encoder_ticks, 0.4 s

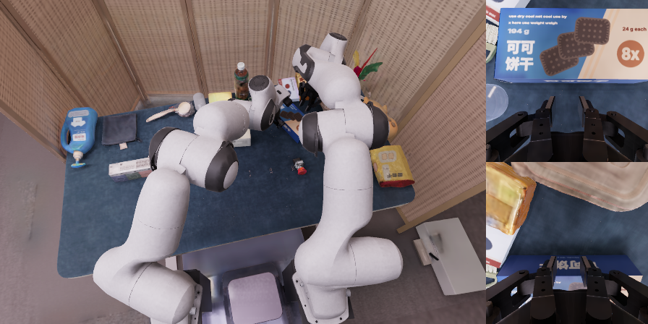R joints -3 54 -11 -70 22 110 -6, 700 -336 66, -15 23 -96, -87 -50 2, 30. L joints -30 48 -5 -89 -11 152 -10, 628 -194 61, 15 -27 -95, -86 -51 1, 30. Camera -83 4 1101, 46 -3 -89, -10 -99 -2
2010,2661,1920,1248,2298,3305,1985,30,1702,2590,1993,1039,1926,3781,1937,30

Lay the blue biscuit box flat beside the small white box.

2010,2674,1928,1236,2305,3337,1974,30,1698,2630,1989,1076,1926,3797,1941,30
